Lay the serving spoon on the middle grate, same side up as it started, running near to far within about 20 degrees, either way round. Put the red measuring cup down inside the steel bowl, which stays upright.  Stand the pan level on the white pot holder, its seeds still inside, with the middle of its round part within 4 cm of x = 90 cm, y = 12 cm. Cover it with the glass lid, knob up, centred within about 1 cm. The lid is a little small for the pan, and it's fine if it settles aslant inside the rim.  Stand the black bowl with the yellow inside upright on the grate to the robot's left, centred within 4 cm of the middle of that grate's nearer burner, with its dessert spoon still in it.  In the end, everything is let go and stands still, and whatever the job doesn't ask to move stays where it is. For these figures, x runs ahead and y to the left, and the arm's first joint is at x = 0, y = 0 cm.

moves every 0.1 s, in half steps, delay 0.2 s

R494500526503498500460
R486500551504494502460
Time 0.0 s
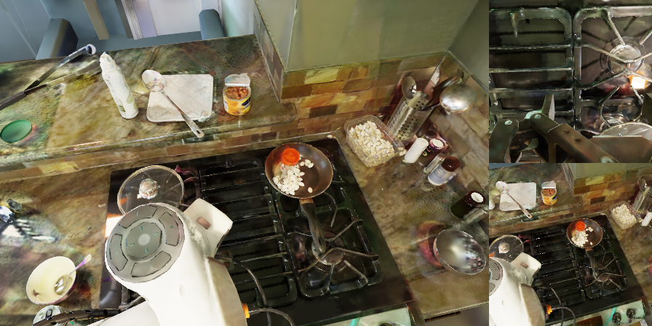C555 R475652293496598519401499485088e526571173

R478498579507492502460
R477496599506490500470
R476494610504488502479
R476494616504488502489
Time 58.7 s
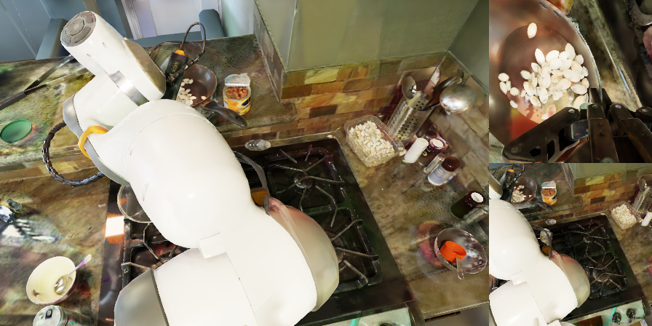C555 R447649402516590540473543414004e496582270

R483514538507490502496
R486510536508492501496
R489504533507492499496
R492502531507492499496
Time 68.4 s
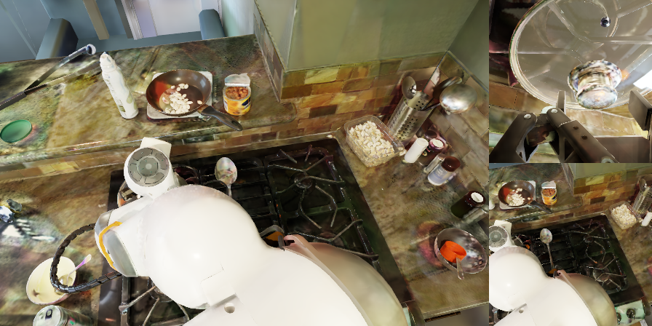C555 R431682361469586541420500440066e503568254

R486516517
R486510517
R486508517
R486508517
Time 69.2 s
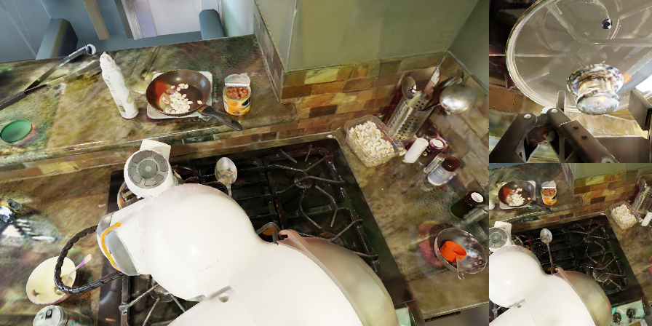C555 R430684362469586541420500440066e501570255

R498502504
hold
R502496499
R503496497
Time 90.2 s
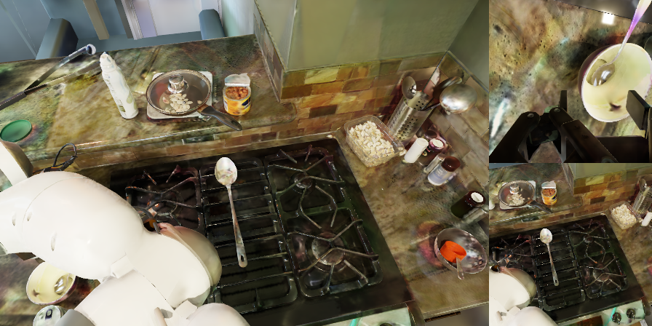C555 R377682314511594469533467412062e469602270

R503504503
R501504504
R500502503
hold
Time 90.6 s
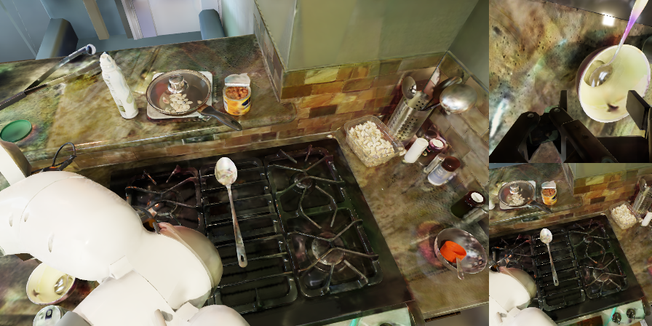C555 R378682314512594469533467411062e469601269

hold
hold
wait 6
R485516497497500500478
R471532493497500500478
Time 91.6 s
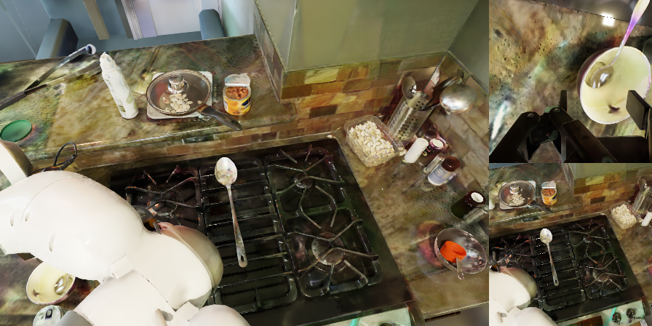C555 R378682314512594469532467411061e469601270

R471548491497500500480
R475558490497500500490
R484556493
R492538499
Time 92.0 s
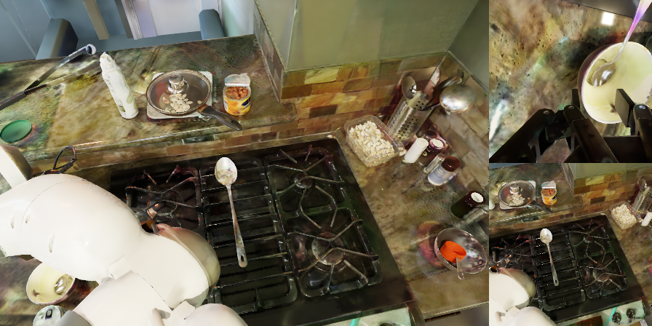C555 R376687313512594468532466412040e468603270

R496530501
R499524498
R500524497
R502526496
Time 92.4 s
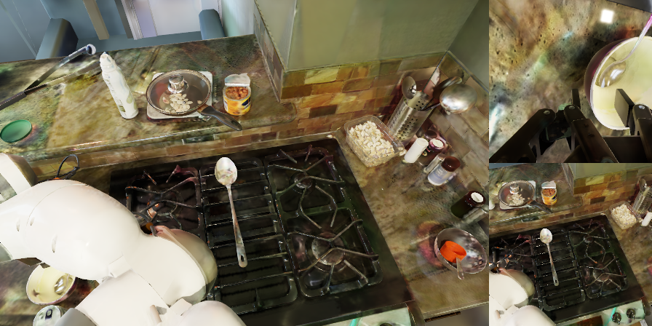C555 R374692312511594467532465412040e467606271

R505528496
R505528496
R506528498
R506520498
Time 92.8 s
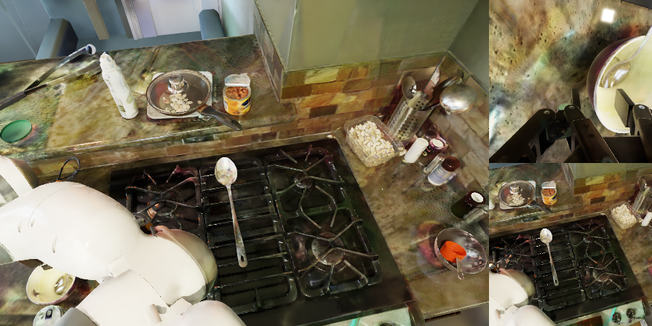C555 R374695311511594467532465412040e467606271

R504514499
R504510499
R504508502
R504508502
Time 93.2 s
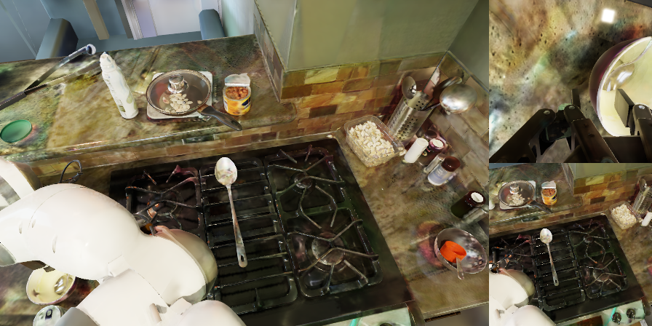C555 R374696311511594467532465412040e467606271

R504508502
R503506500
R503504500
hold
hold
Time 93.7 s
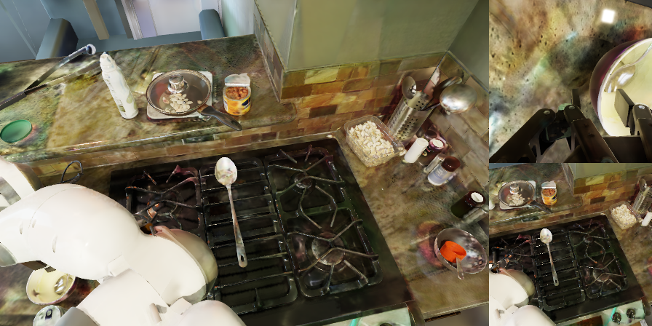C555 R375697311511594467532465412040e467606271

hold
hold
hold
R500500500500500500460
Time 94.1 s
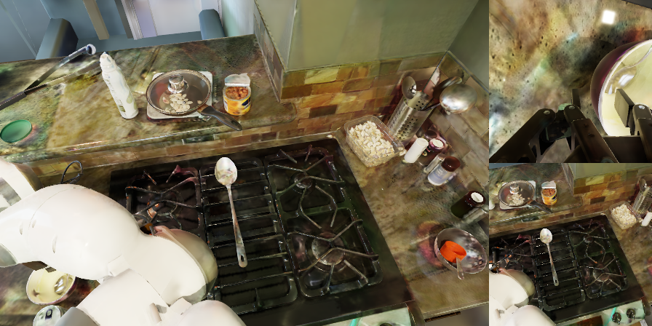C555 R375697311512594467532465412040e467606271

R500498500500500500460
R500498500500500500463
R500498500500500500472
R500500500500500500482
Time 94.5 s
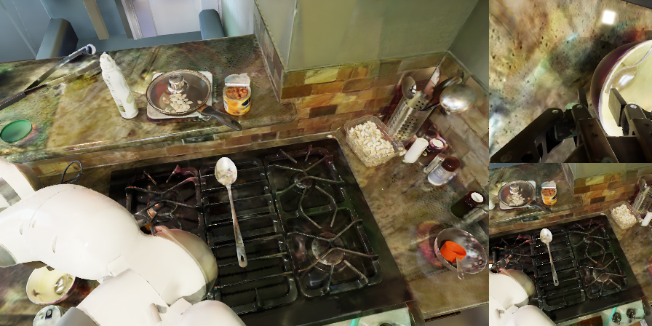C555 R375697311512594467532465412014e467606271

R500498500500500500491
R500498500500500500495
R500498500500500500495
R500498500500500500495
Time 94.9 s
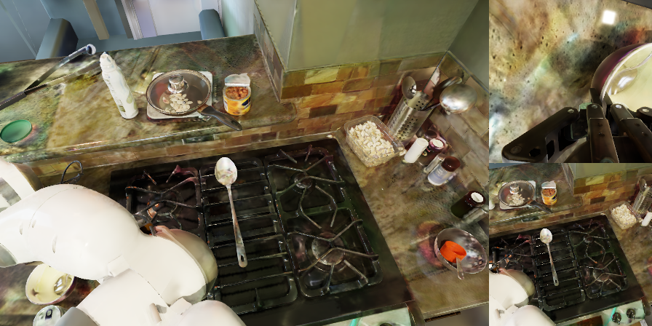C555 R375697311512594468532466412005e467606271

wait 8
R500472500
R500446500
R515410505500494500495
R533380511499490498495
R568376515497482500495
R598384522496474498495
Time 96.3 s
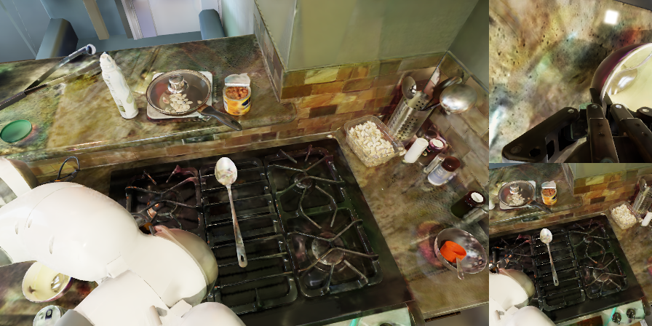C555 R376687313512595470534468411005e469601269

R613412519494474500495
R621438506493474498495
R615458493492476499495
R614468479492476499495
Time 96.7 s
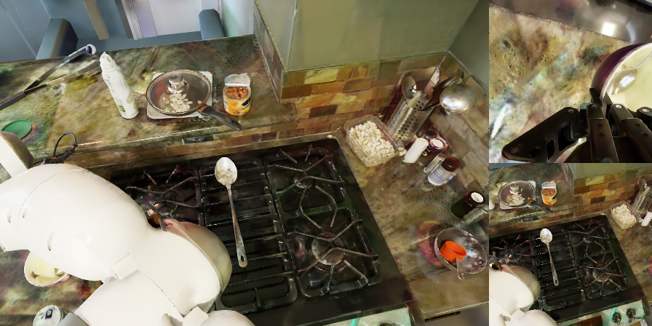C555 R389674319515595473542469415005e476592268

R613472472492478499495
R607474469493480501495
R605478468494480502495
R603482467495480504495
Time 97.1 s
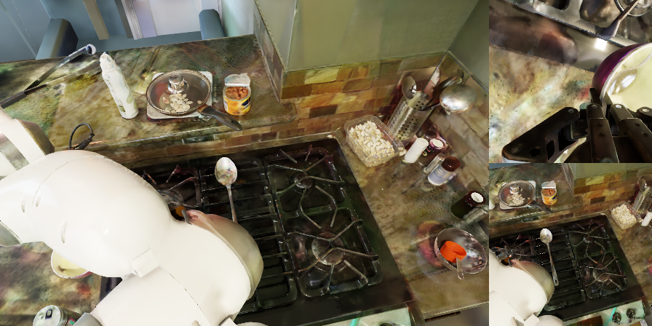C555 R403671319519594472548466419005e483584265

R600486467497482505495
R602492462497480505495
R604496461497480505495
R601498461497478505495
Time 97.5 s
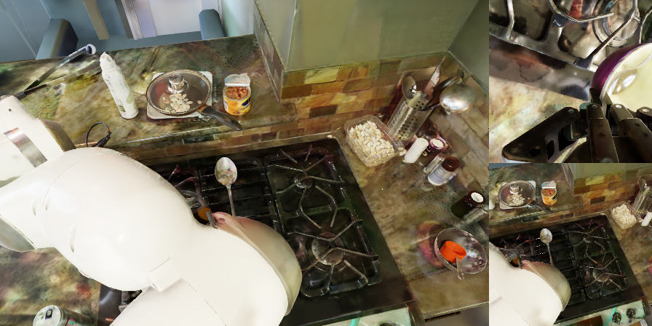C555 R417670317521594473553465423005e491576259

R595508461497476505495
R588516461497472505495
R577520463498472504495
R555516469498478504495
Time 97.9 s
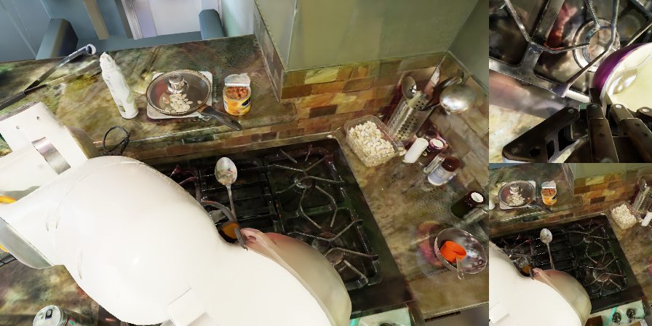C555 R431671314524594474560465428005e497569252

R534520476500480506495
R518522482500482506495
R510526487500484506495
R505522490498486504495
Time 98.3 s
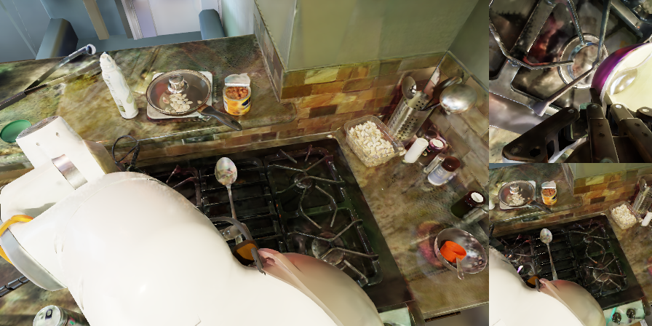C555 R438675311526594476566465433005e500566248

R503518495498488504495
R502516499500490503495
R500516500500492503495
R498516501500492503495
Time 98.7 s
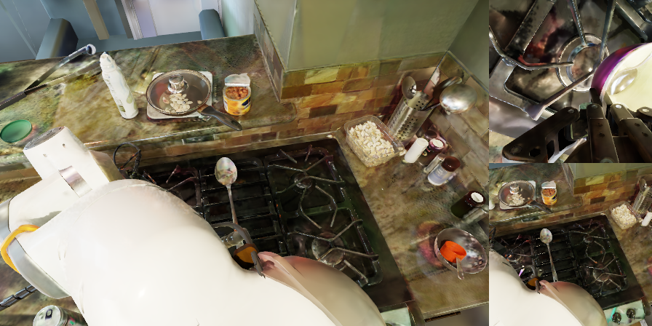C555 R439679310525594476568465435005e500566247

R498518501500492503495
R498514504498492501495
R498510504498492501495
R495506504498492501495
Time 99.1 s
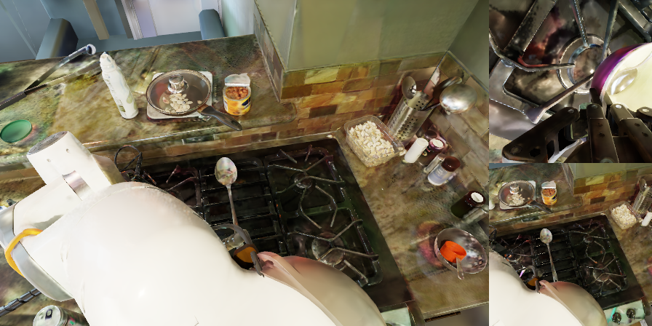C555 R440681309525594477568465436005e500566247

R494504505500494503495
R494502505500494503495
R495502504500494503495
R497502503498494501495
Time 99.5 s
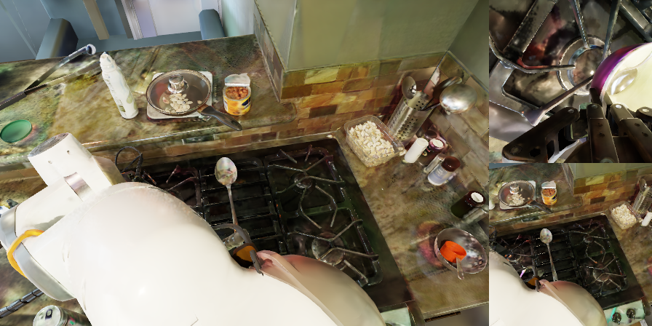C555 R440681310525594477569466436005e500566248

R496502501
R496502501
R496500501
R496498501
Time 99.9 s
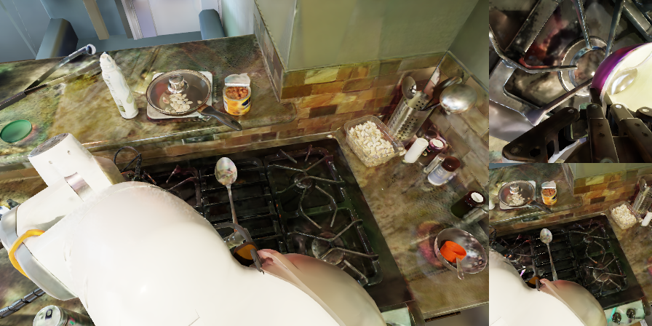C555 R440682310526594477570466438005e500566248

R497498503
R497498503
R497498503
R497498503
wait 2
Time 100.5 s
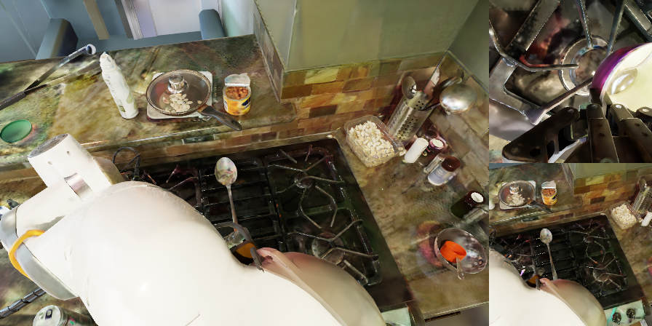C555 R439682310525594477570466438005e500566248

hold
hold
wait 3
R502498499500500500535
R502498499500500500535
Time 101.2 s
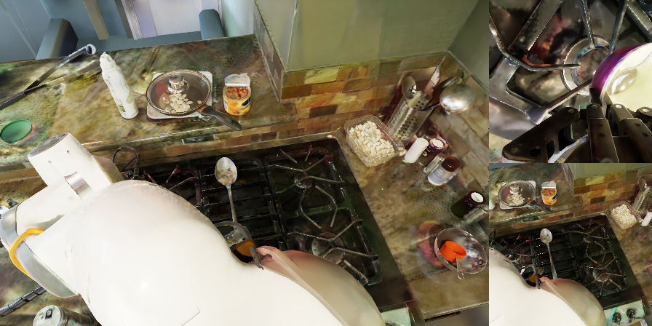C555 R439682310525594477571466438005e500567249

R502498499500500500534
R505500496499500498525
R505500496499500498516
R503500495499500498507
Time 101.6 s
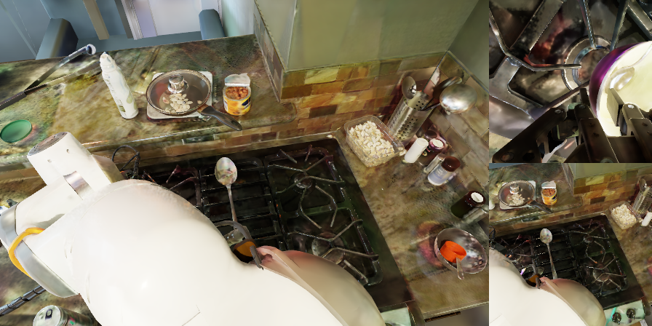C555 R439681310525594477571466438037e500567249

R505500496
R505500496
R503500497
hold
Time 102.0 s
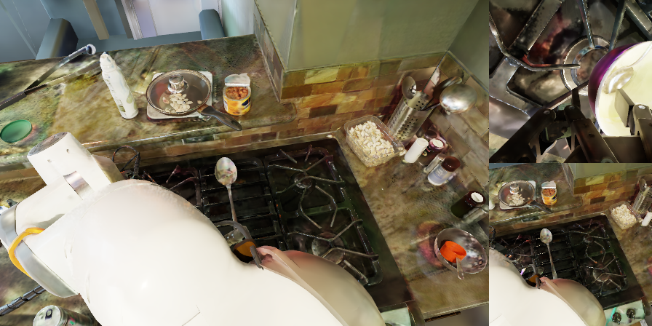C555 R439681310525594477570466438040e500567249

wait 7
R498480501
R495458504
R491424508
R485398510
R479380513
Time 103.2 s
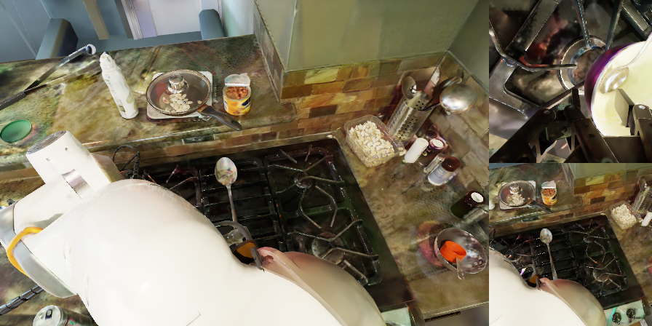C555 R440678310527594477570465438040e500566248

R475376511
R478412505
R480450501497500505500
R485482497495500504500
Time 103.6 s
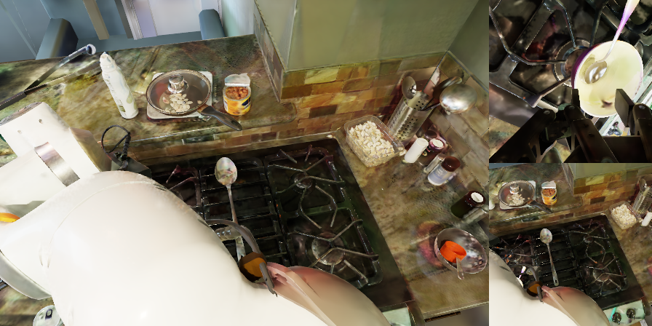C555 R438661313527594479570465437040e501565245

R486498496495500504500
R486502496495500504500
R486502496495500504500
R487500498
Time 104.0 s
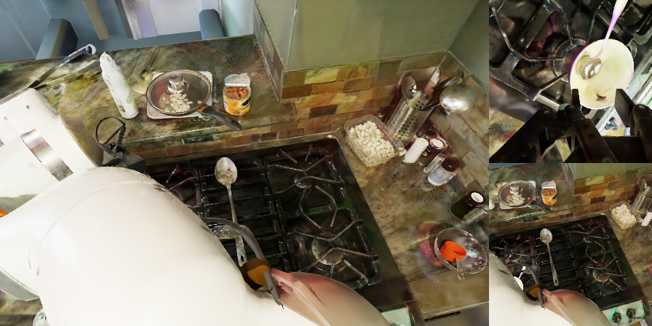C555 R438659313527594478570466437040e501564244

R490500501
R494500502
R497500503
hold
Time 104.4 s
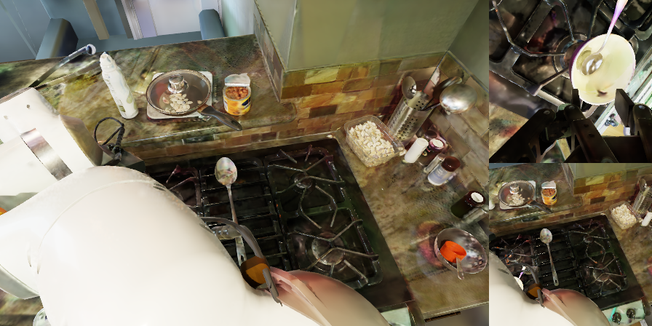C555 R437659312525594477570466438040e501565244

hold
hold
hold
hold
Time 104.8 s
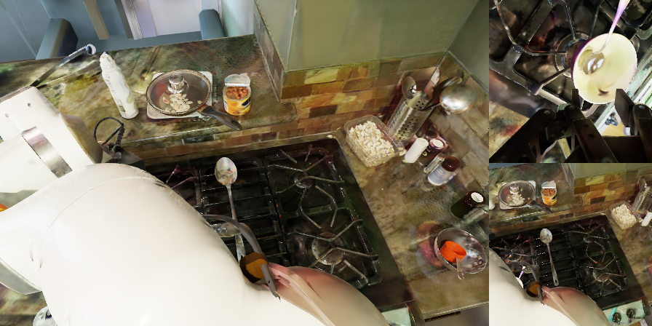C555 R436659312525594477570466438040e501565245

hold
hold
hold
hold
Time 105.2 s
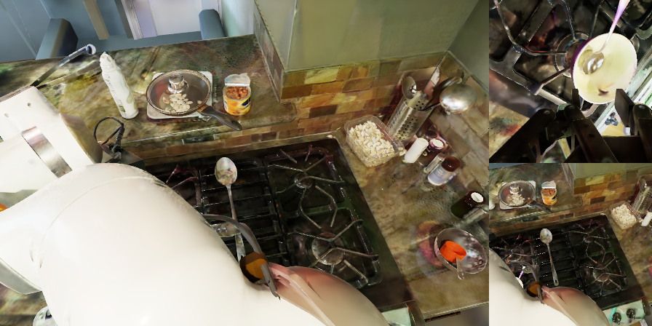C555 R436659312525594477570466438040e501565245

hold
hold
hold
hold
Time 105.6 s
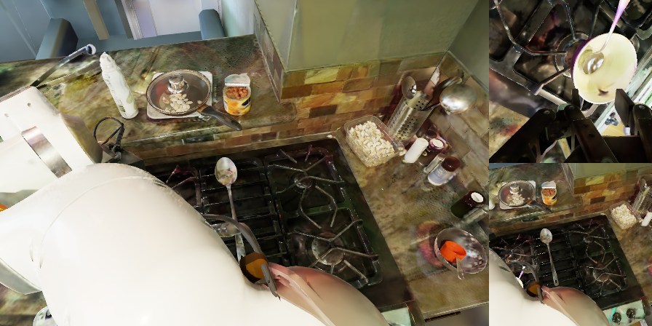C555 R436659312525594477570466438040e501565245

hold
hold
hold
hold
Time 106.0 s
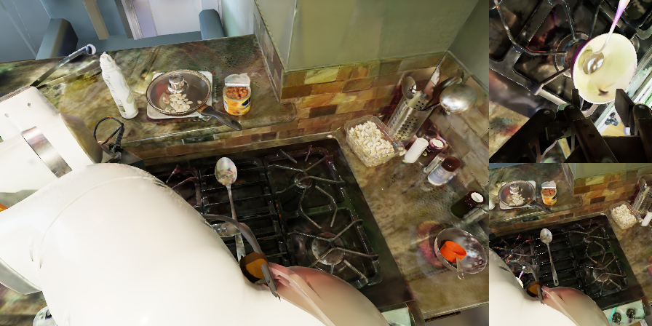C555 R436659312525594477570466438040e501565245

done
